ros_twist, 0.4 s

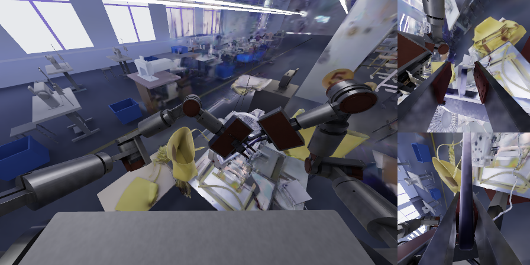R 392 -249 543, 24 56 -79, -55 -59 -59, 9. L 320 -210 548, -21 -78 -59, -33 63 -71, 31. Base. Camera 59 -3 932, 70 0 -71, -1 -100 0

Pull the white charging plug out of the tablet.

right_twist: {linear: {x: 0.001, y: -0.001, z: 0.000}, angular: {x: 0.00, y: 0.00, z: -0.01}}
right_gripper: {position: 0.000}
left_twist: {linear: {x: 0.002, y: -0.001, z: 0.000}, angular: {x: 0.00, y: 0.00, z: 0.00}}
left_gripper: {position: 0.000}
cmd_vel: {linear: {x: 0.000, y: 0.000}, angular: {z: 0.000}}
